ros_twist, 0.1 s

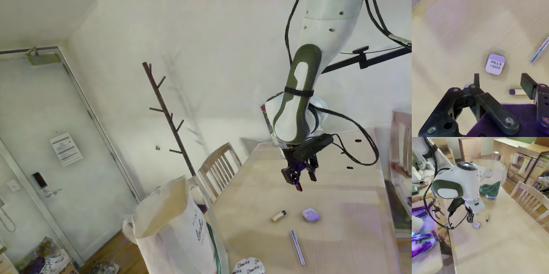R 417 -184 154, -4 -1 -100, 63 78 -3, 66. Camera 258 520 623, 56 -80 -24, -81 -46 -37

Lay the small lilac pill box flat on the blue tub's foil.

twist: {linear: {x: 0.002, y: 0.004, z: -0.052}, angular: {x: -0.02, y: -0.02, z: -0.15}}
gripper: {position: 0.066}
